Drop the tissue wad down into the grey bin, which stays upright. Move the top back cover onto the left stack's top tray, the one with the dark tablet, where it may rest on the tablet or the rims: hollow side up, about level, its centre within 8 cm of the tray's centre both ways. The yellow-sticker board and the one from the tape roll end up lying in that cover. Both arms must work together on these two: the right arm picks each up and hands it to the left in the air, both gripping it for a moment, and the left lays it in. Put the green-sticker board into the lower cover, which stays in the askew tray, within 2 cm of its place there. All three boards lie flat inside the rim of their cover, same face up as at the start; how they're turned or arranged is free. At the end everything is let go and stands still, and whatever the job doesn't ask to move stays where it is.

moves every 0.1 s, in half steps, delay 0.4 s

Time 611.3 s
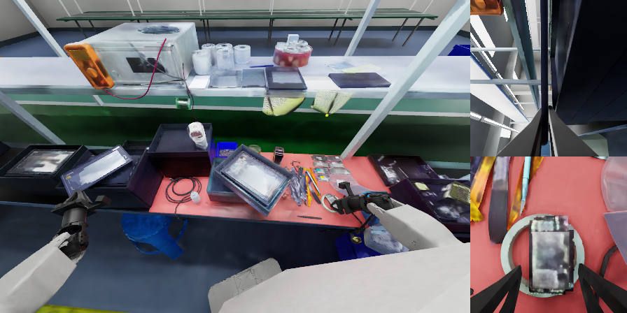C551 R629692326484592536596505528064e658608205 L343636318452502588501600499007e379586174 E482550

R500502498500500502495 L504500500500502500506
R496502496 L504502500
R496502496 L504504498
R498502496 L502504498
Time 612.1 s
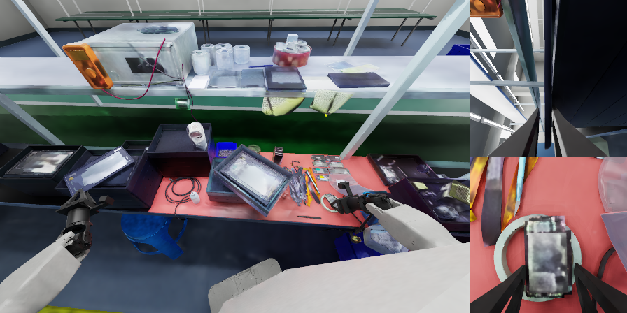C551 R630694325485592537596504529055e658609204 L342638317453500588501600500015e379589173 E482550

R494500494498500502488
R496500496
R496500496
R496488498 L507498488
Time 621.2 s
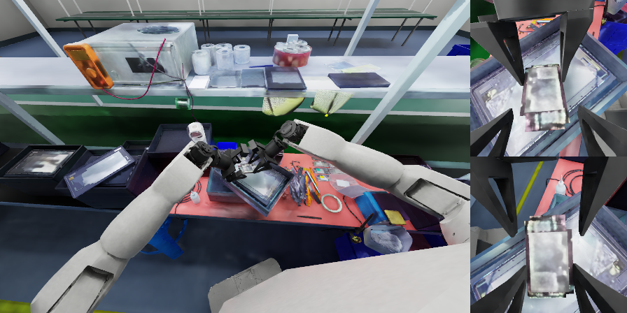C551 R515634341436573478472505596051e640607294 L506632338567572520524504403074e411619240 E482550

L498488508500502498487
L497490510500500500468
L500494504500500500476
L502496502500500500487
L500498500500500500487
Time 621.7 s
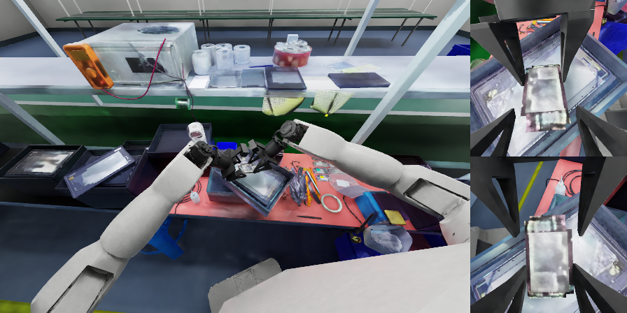C551 R515634341436573478472505596051e640607294 L506632339567572520524505403061e411619240 E482550

L500498500500500500487
hold
hold
hold
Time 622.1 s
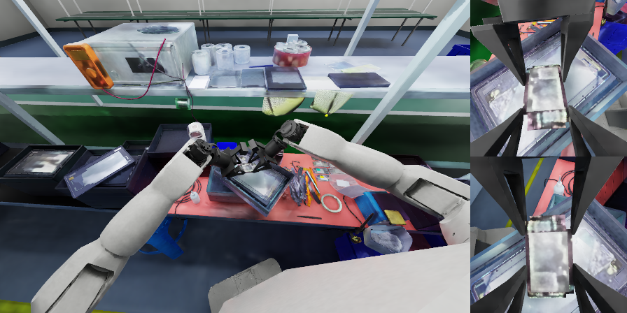C551 R515634342436574478473505596051e640607294 L506631339567572519523504403051e411618241 E482550

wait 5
L500496502
hold
hold
hold
hold
R500498500500500500518
R500498500500500500518
R498498500500500500514
R498494506
R500494506 L502500496
R500496504 L502500496
R498496502
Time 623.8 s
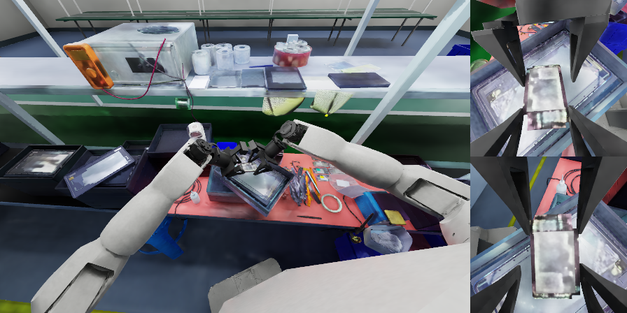C551 R516635341436574477472506596067e640607294 L506631340567572520524504403051e411618241 E482550

R524490507 L474488492500498500490
R549482513 L449476487502496500490
R573486516500502498500 L427478486502484500490
R585498513500504496500 L413490489504472500490
R576506507498504496500 L427502484502472500490
R576508505498504496500 L433510476498476498490
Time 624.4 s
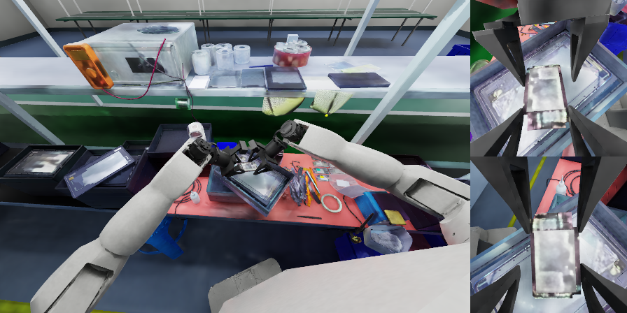C551 R518632343435573478472505596067e642605293 L503628339567571520524505403051e409618239 E482550

R576504507 L433510478498474498490
R578504507500504494500 L435504482502474498490
R579504511500504494500 L431500482502474500490
R582504509498504496500 L427504482502472500490e478496435
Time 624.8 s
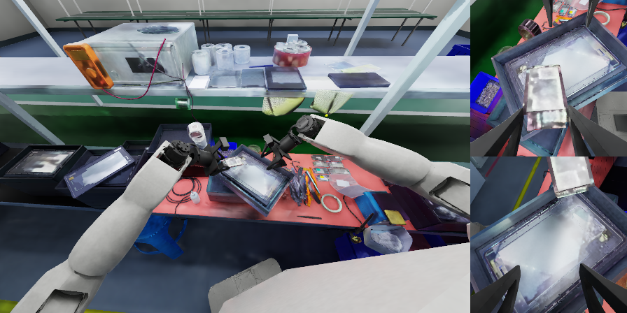C551 R532632345436574479475505597067e652596289 L487626338562570535541508409051e403618228 E482550

R578506509498504496500 L433504482502474498490e480494439
R581508511498506494500 L431504480500474498490
R582504509500504494500 L429504482500472500490
R580504509500504494500 L433504482500474500490
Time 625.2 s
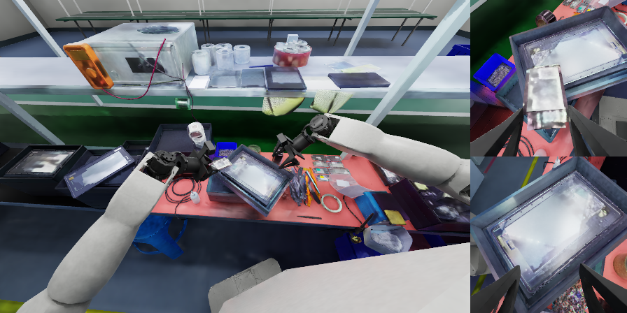C551 R546631347436574481477505597067e661586284 L474624337555567549559511420051e401620216 E482550

R582506509498504494500 L439504480500476498490
R580504509498504494500 L435504482502474498490e491494445
R556504505 L459506485500484498490e484484463
R552500507 L459506485498486500490
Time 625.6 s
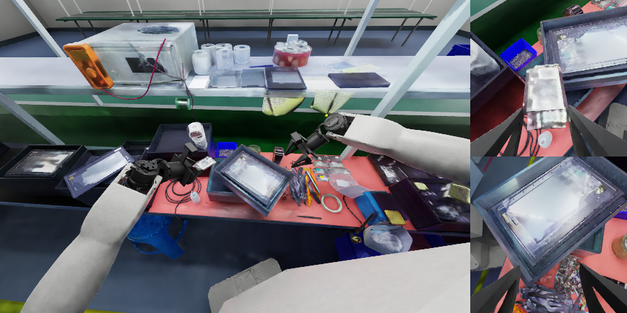C551 R560631349437576483480505598067e667572281 L459623335545566560573512433051e398620205 E482550

R558504508500502498500 L442496492502478500490
R577510511500504496500 L432492494504472498490
R583508517500506494500 L439510486500474498490e499494458
R575508517500504496500 L441510488500476498490e494490464
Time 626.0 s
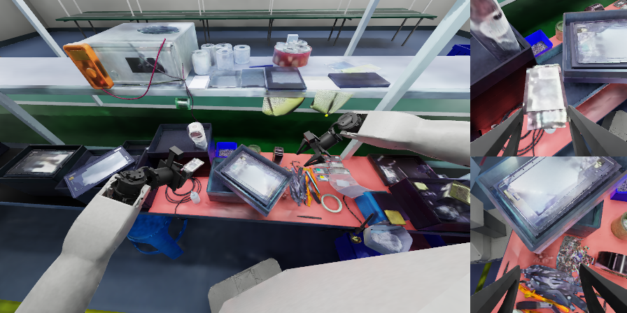C551 R572632351437576484482506598067e671553280 L447624333535564568583512446051e398621196 E482550

R573514514500504496500e496448502 L437506488502476498490
R571520512500504496500e496458502 L426498496504474500490
R572530508500504494500 L434504498502474498490e501498478
R570534510500504496500 L440508500502474496490e499494484
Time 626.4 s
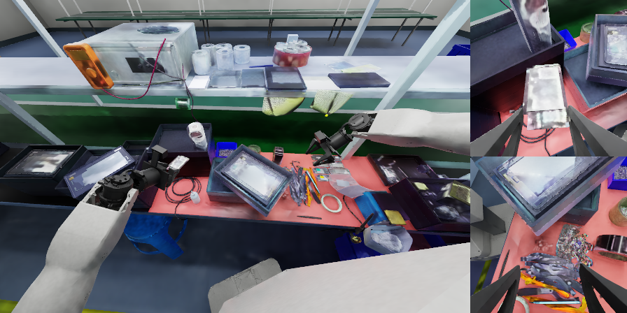C551 R585634353438577485484506599067e671544280 L437624332526563574591510460051e399622191 E482550

R561530514500504498500 L438506500502476498490
R560538510498504496505 L428506502502474500490
R558542510498504496505 L425504507502472498490e502500496
R554548505 L439508508502474496490e496494500
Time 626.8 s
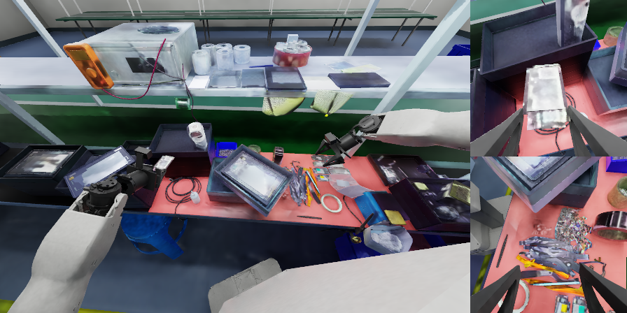C551 R600640356440579488488506599067e671539280 L420623332509559580597511480051e400623187 E482550

R552554503498502500500 L437504508502476498490
R552556503498504498500 L427498512504472500490
R548554505 L429496514504472498490
R548554505500504498500 L441506516504474496490e495494516
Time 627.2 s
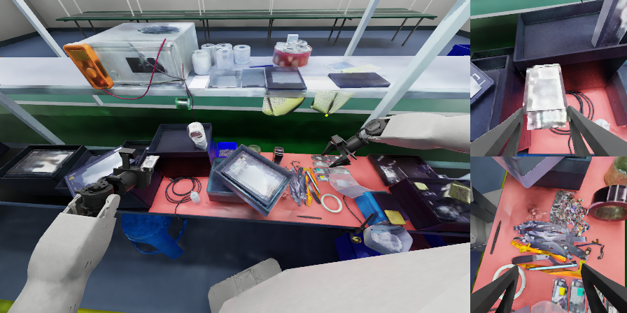C551 R609647359441580490491506599071e671543279 L408625333496558581599510498051e402624186 E482550

R550556505 L439508520504474496490e483482517
R548552505498504498500 L433500518502476500490
R548552507 L415488519504472502490
R548554507500504500500 L430490526506472498490e500498536
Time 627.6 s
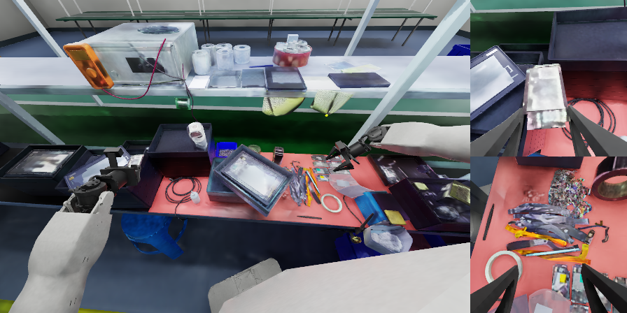C551 R621659360442581491493506600071e672553278 L393626336479556580598508520051e403626189 E482550

R544552507500504500500 L440500524506474498490e494490532
R532558506 L441504522504476498490
R520558505500502500500 L433498518504476500490
R508554506 L439494518504476498490e498492536
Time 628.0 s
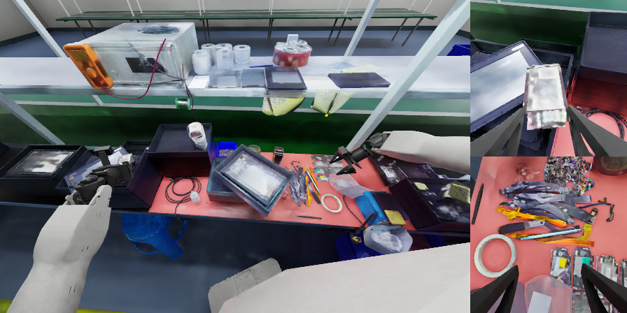C551 R629668362443582492496507600071e671563277 L378625339464553576592509538051e403625193 E482550

R506538502 L465494518504484498490e490486527
R498528504 L471492514502490500490
R498524500 L467494508502490502490
R496520500 L468496506502488500490
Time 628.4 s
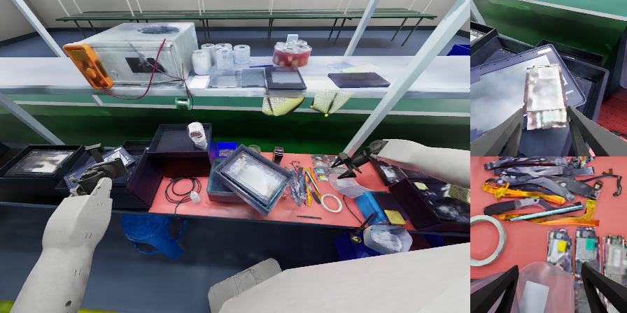C551 R635680362444582493498507600071e669575275 L366628342452553570585507553051e403626199 E482550

R496516500 L478498507502490500490e493488514
R496514498 L487496509502494500490e489486511
R496512500 L484492507500496500490
R498512500 L480492503500494500490
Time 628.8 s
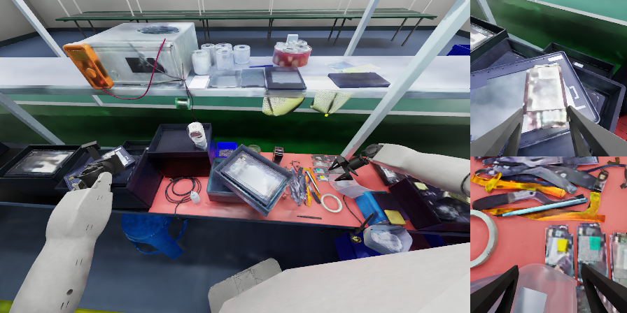C551 R635685363443582494498506600071e667582275 L362629344448552567581506558051e402625203 E482550

R498512500 L480494505502492500490
R498510498 L486492503
R500504498 L498496504
hold
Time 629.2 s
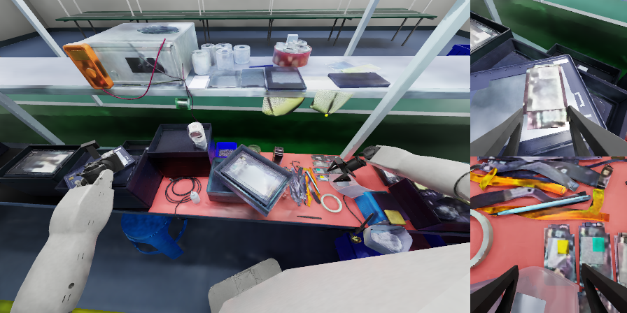C551 R634688363443582494498506600071e666585275 L359629346445552565579506562051e402624205 E482550

R502496500
R502496498
R502496498
L500496500
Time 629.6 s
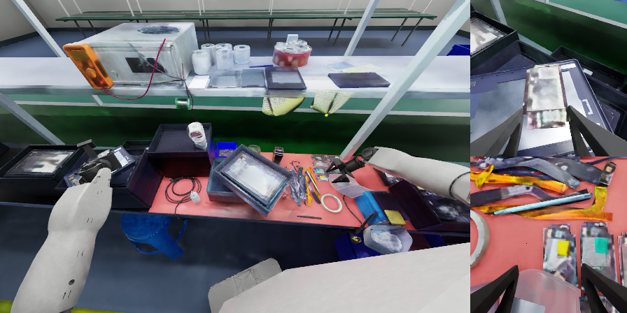C551 R634690363443582494498507600071e665587275 L358628346444552565577505563051e402624206 E482550

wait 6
R494506500 L496512502500500502490
R490512501500496500500 L492526502500500504490
R490510503 L490524499
R486508503 L498524498
R490506503 L498518498498500502490
R496506504 L498518500
R496506504500498500500 L496516500
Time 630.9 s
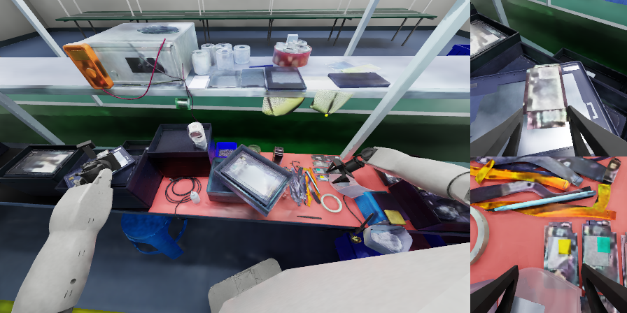C551 R633691363444582492496507600071e665588275 L356631347442550564577506564051e402624206 E482550

R494504502 L498510500
R494504502 L500512498
R496504502 L500512498
R498506502 L500518498
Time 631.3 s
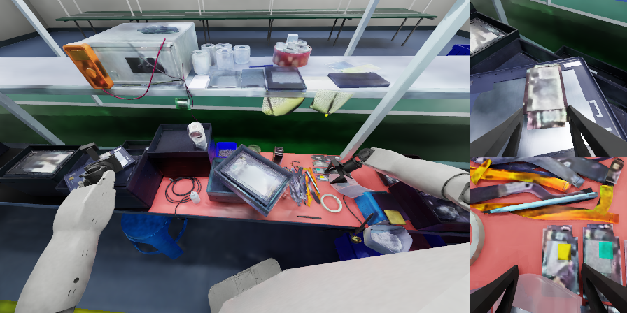C551 R633693363444582491495507600071e663590276 L355633347442550564576507564051e402624206 E482550

R496504502 L500514498
R496500502 L500506498
hold
hold
